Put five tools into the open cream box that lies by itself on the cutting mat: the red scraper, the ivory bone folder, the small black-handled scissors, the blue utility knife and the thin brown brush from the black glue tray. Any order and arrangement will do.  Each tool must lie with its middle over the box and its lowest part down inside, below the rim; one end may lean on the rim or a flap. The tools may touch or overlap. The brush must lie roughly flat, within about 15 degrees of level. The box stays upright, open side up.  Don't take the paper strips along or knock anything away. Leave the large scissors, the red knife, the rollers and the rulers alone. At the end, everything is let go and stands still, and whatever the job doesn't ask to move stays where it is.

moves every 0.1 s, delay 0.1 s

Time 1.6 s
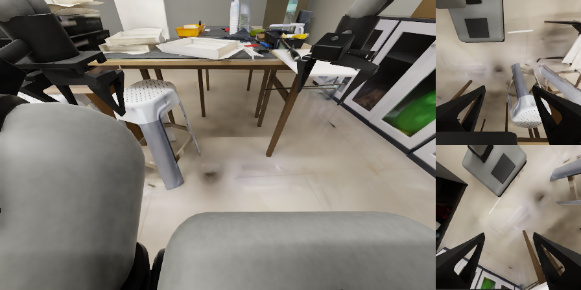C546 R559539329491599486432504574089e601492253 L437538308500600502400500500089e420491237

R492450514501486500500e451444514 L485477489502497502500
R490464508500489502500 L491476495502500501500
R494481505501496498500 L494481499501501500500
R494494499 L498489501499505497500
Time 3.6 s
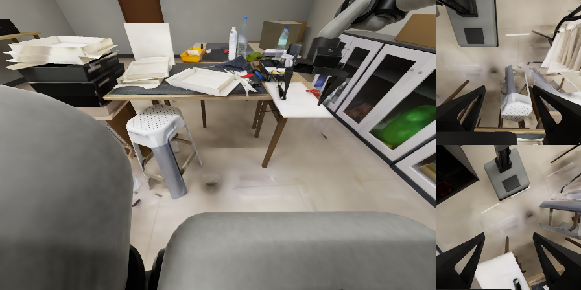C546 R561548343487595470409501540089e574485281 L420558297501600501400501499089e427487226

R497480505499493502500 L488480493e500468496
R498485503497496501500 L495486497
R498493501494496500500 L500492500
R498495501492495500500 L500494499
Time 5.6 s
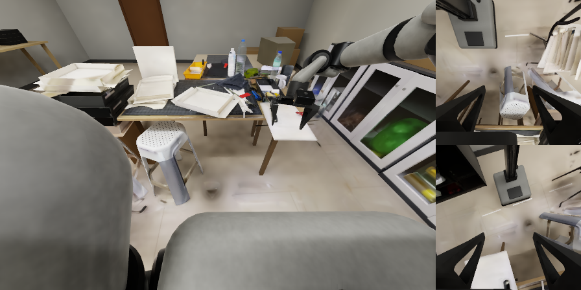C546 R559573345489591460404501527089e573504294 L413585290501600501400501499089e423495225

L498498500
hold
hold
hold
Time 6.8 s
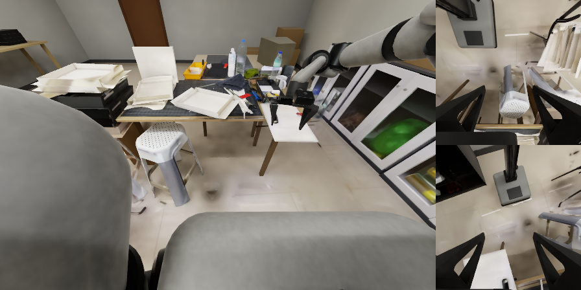C545 R560576343489591460404500527089e574506292 L414588289500600501400500499089e424498223

B519500500
B519500500
B519500500
B519500500
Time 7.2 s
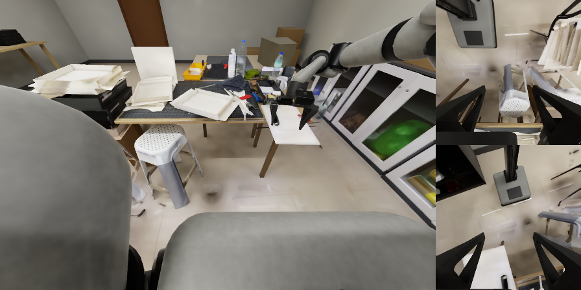C545 R555571344489591460404500527089e570501293 L409582290500600501400500500089e419492225

B519500500
B519500500
B519500500
B519500500
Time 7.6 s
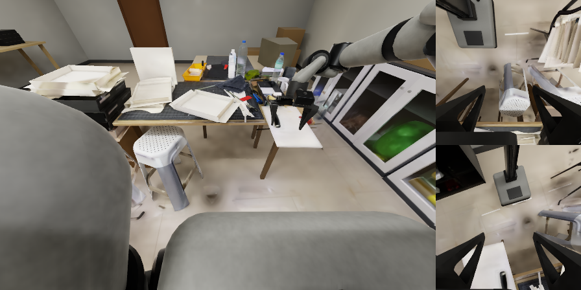C545 R558574345489591460404500526089e573505294 L413586290500600501400500499089e423496225

B520500500
B520500500
B520500500
B519500500
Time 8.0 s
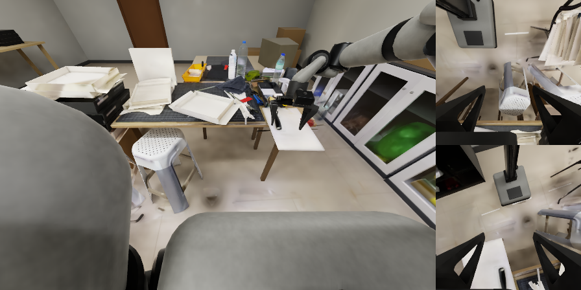C546 R557577344489591460404500527089e571507292 L411589290500600501400500500089e421499225

B519500500
B519500500
B519500500
B519500500
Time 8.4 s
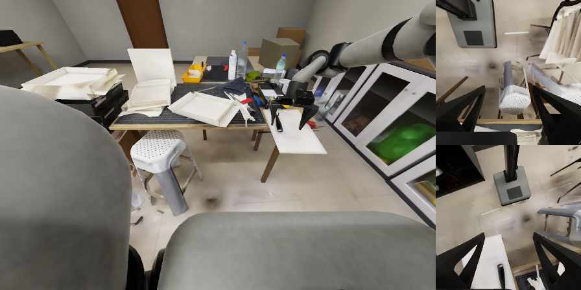C546 R559578344489591460404500526089e574509293 L414590290500600501400500499089e424500224

B519500500
B519500500
B519500500
B519500500
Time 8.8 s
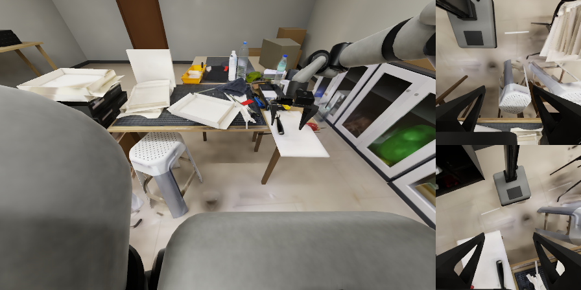C546 R559574345489591460404500527089e574504294 L414586291500600501400500499089e424496225

B519500500
B519500500
B520500500
B520500500
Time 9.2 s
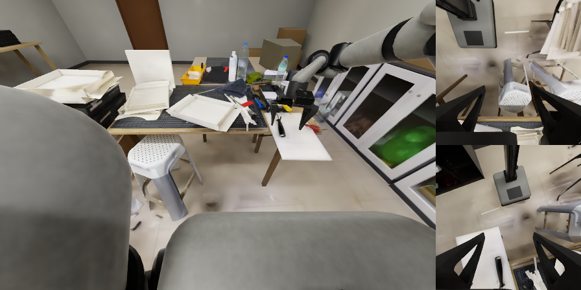C546 R562574345489591460404500527089e577504294 L416585291500600501400500500089e426495226

B520500500
B519500500
B519500500
B519500500
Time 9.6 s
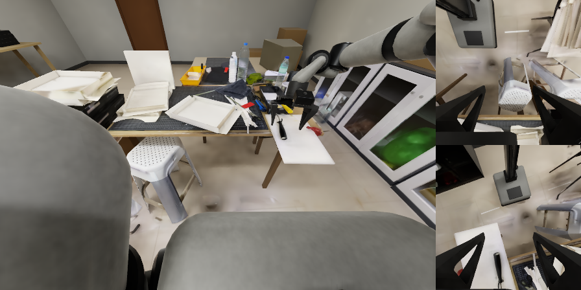C546 R556575347489591460404500526089e571505296 L411586292500600501400500499089e421496227

B519500500
B519500500
B519500500
B519500500
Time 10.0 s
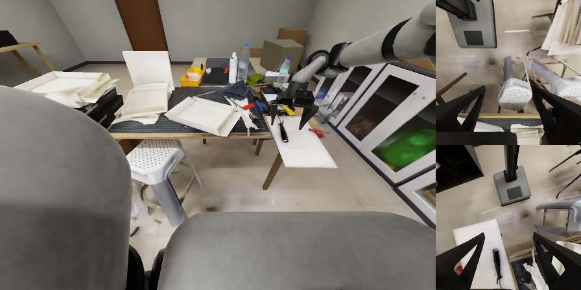C545 R561575347490591460403500526089e576505296 L415587291500600501400500498089e426497226

B519500500
B519500500
B519500500
B520500500
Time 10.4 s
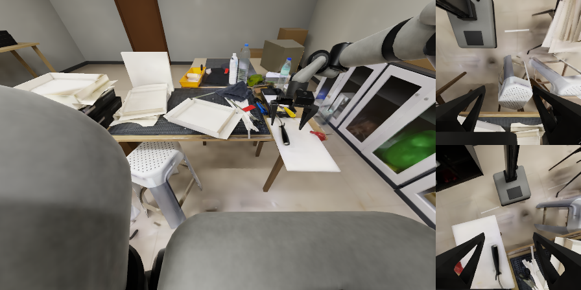C546 R559574346489591460404500527089e573505295 L413586292500600501400500500089e423496227

B520500500
B520500500
B519500500
B519500500
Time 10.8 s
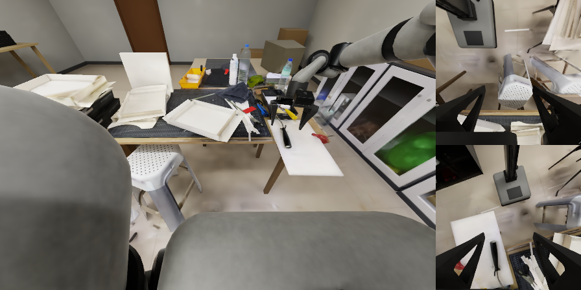C546 R560576345490591460403500526089e575506294 L414587289500600501400500498089e425497224

B519500500
B519500500
B519500500
B519500500
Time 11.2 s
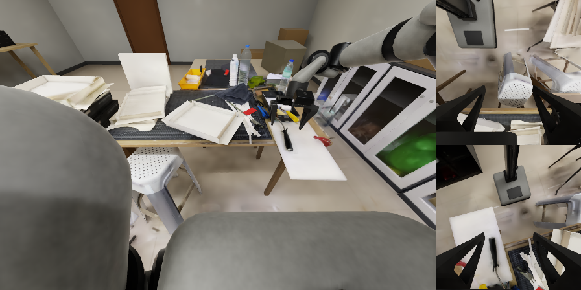C546 R560575346489591460404500526089e575505295 L414586291500600501400500499089e425496226

B519500500
B519500500
B520500500
B520500500
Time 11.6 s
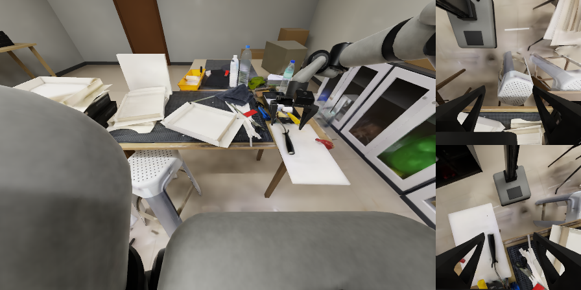C546 R558574345489591460404500526089e573504294 L412586290500600501400500499089e423495224

B520500500
B519500500
B519500500
B519500500
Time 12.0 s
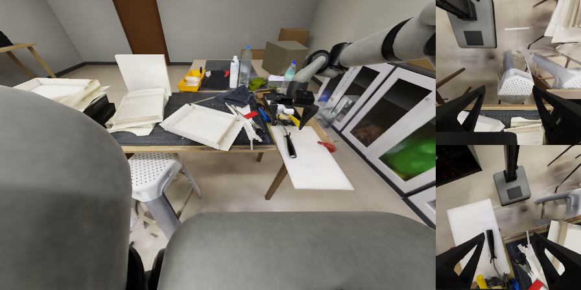C546 R555577342489591460404500526089e570507292 L409589288500600501400500499089e420499222

B519500500
B519500500
B519500500
B519500500
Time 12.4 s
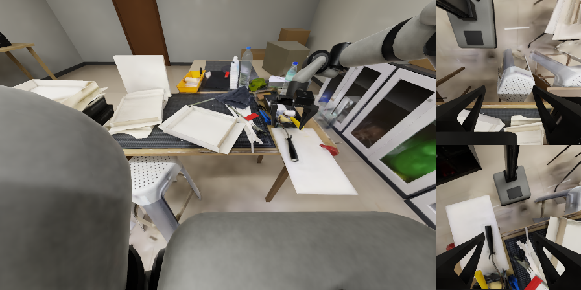C545 R560576347489591460404500527089e575506296 L414588292500600501400500499089e425498227

B519500500
B519500500
B519500500
B519500500
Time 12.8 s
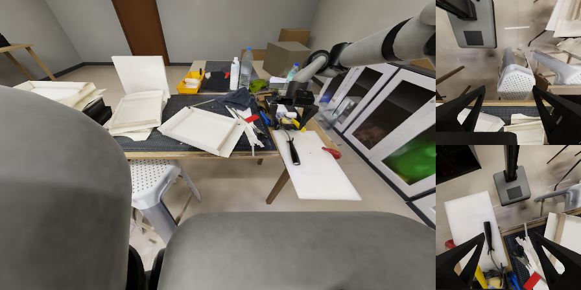C545 R558578348489591460404500527089e572508297 L412589293500600501400500499089e423499228

B520500500
B520500500
B520500500
B519500500
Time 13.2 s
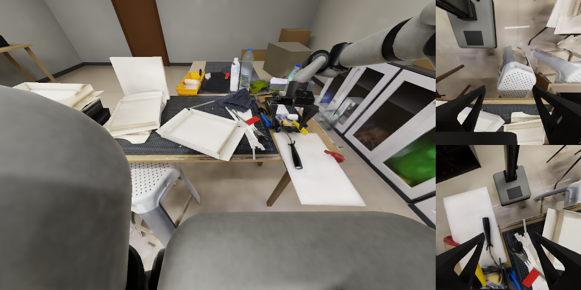C546 R559574344489591460403500526089e573505293 L413586289500600501400500499089e424496223

B519500500
B519500500
B519500500
B519500500
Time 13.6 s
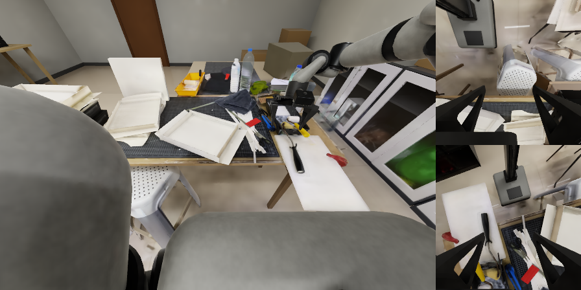C546 R558574346490591459403500525089e574504295 L414586289500600501400500497089e425496223

B519500500
B519500500
B519500500
B520500500
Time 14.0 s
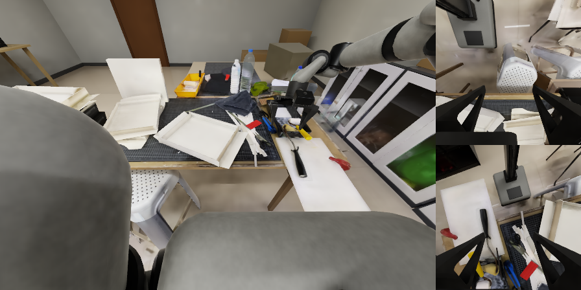C546 R561575343489591460404500527089e576505292 L415587290500600501400500500089e425497224

B520500500
B520500500
B519500500
B519500500
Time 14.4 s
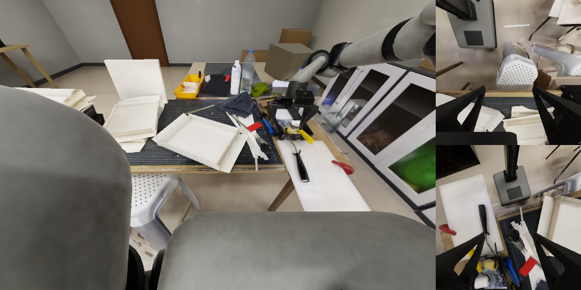C545 R560569347489591460404500527089e574499296 L413580294500600501400500500089e424490228

B519500500
B519500500
B519500500
B519500500
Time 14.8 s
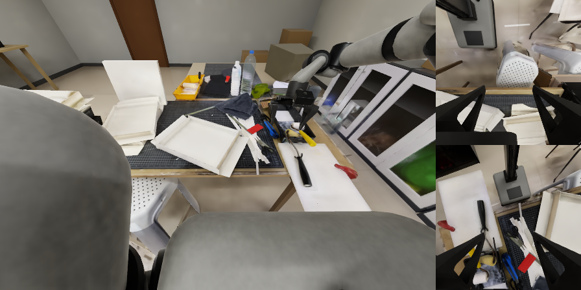C547 R562579342489591460404500527089e577509291 L416591289500600501400500500089e426501223

B519500500
B519500500
B519500500
B519500500
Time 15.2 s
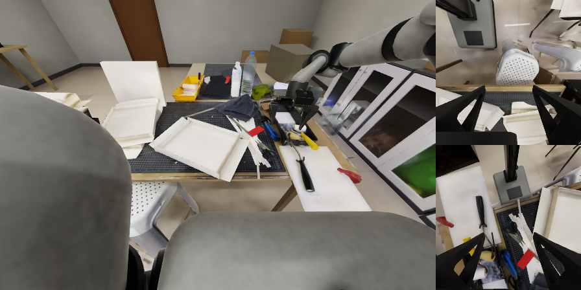C546 R558575343489591460404500527089e572506292 L412587290500600501400500500089e422497224

B520500500
B520500500
B520500500
B519500500
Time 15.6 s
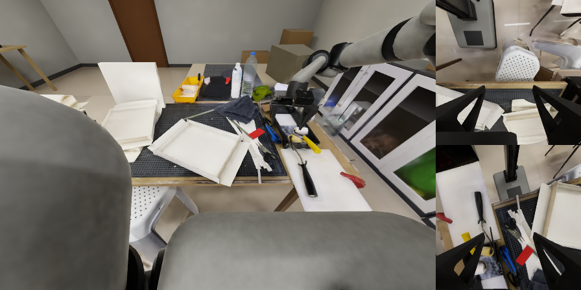C546 R562571344489591460404500527089e577501293 L416583289500600501400500499089e427493224

B519500500
B519500500
B519500500
B519500500
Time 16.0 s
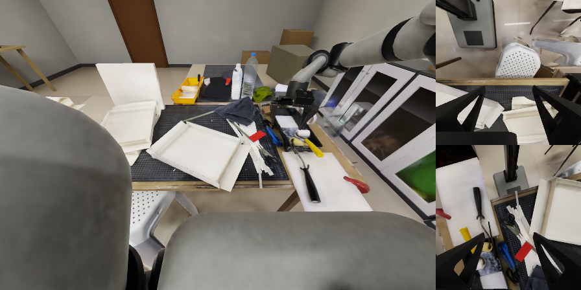C546 R562574344489591460404500527089e576505293 L416586291500600501400500500089e426496225

B519500500
B519500500
B519500500
B520500500
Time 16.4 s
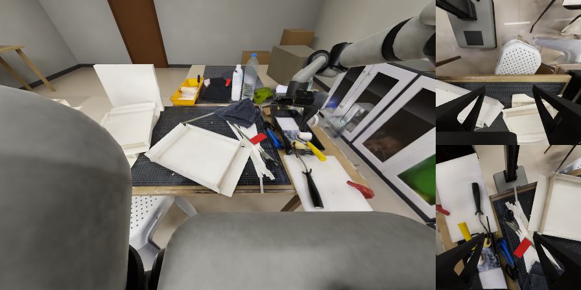C546 R558579341489591460404500526089e573509290 L412591286500600501400500499089e423500220

B520500500
B520500500
B519500500
B519500500
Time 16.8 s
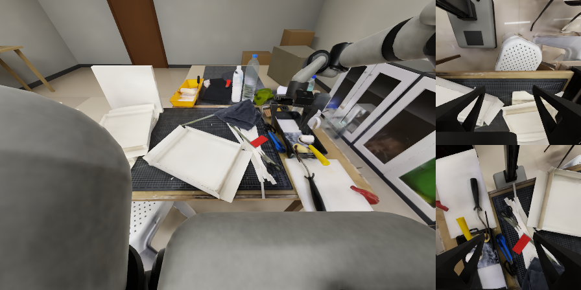C545 R560573346489591460404500528089e574504295 L414585293500600501400500500089e424495227

B519500500
B519500500
B519500500
B519500500
